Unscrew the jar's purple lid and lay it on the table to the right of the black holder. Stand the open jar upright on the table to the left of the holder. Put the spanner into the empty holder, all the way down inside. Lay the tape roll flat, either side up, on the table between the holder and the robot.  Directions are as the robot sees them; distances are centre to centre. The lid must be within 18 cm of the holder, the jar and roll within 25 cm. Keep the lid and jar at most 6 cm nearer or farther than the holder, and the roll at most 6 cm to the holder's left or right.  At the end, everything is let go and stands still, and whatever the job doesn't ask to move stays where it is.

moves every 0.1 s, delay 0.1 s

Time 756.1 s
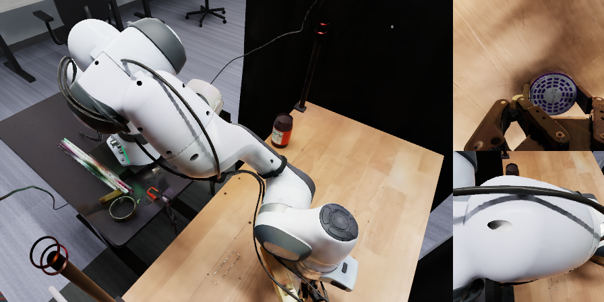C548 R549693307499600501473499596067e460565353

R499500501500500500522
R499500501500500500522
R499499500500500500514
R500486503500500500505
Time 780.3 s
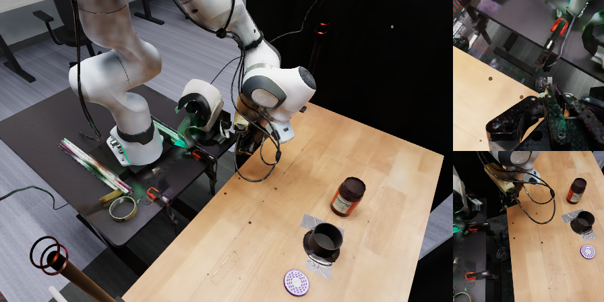C548 R514669402456589509511496599007e457527404

R561491426501480482493
R562493425501479481493
R562495425501479481493
R563496424501479481493
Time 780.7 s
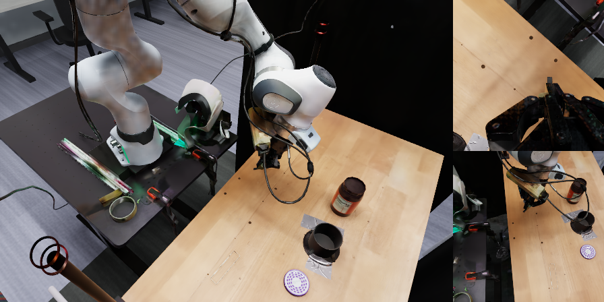C548 R530665382471596503490494599007e457528399

R563497424501480481493
R564499424501481482493
R565500423500481483493
R565503423500485486493
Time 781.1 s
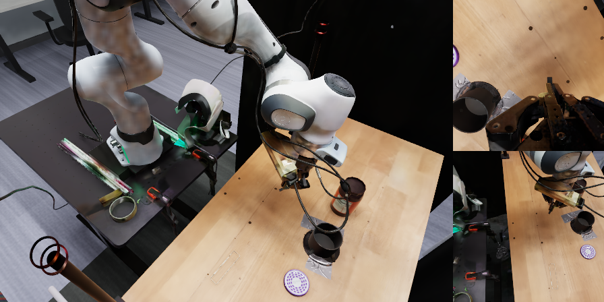C548 R547662361489599501470496595007e460532391

R566505422500488489493
R563513427500493493493
R559520431500496496493
R541534452
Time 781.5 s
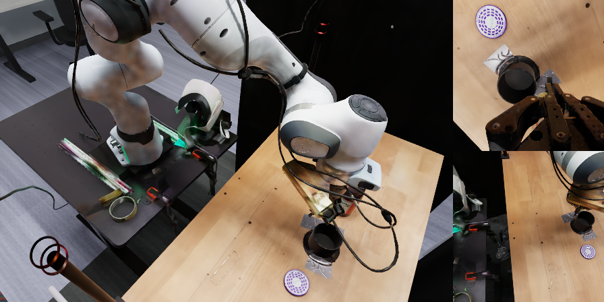C548 R563662341499600501460499592007e465541380

R527545471
R514547486
R508543492
R507533492497499499493
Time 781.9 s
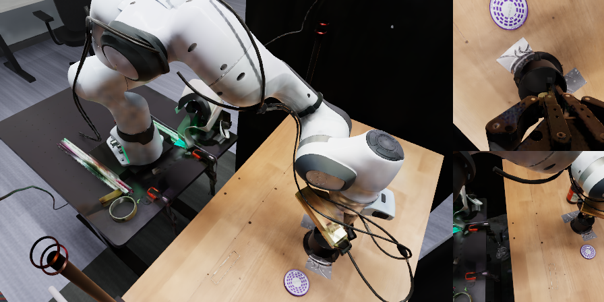C548 R569676334498600504459496591007e473553371

R507526491496500498493
R507519490496500498493
R507515490496500498493
R506512490496501498493
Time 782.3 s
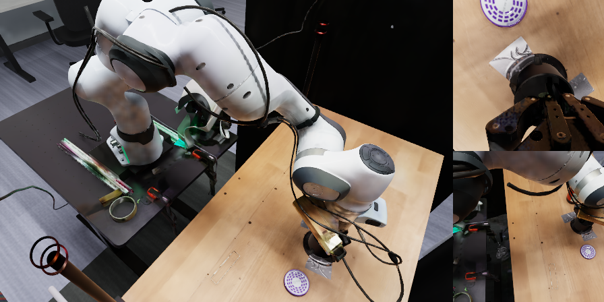C548 R569682335498600504458496591007e475556370

R506511490496501498493
R506508490496501498493
R506505490496501498493
R507503490496501498493
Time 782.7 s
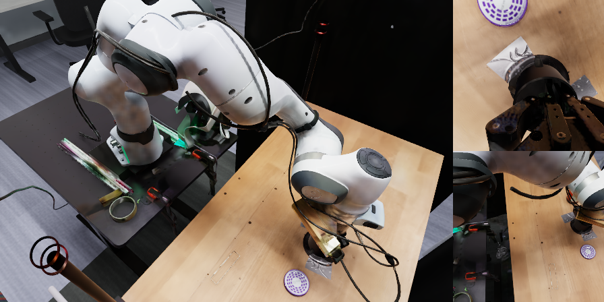C548 R569685335498600504457496590007e475558369

R507502490496501498493
R507502490496501498493
R506502490496501498493
R505502492497502499493
